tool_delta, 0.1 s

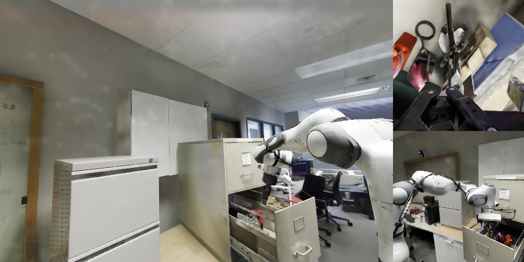R 361 325 906, -25 96 11, -47 -2 -88, 61. Camera 729, 0 -10 100, 100 3 0

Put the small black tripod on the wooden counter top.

R475479512501493495499
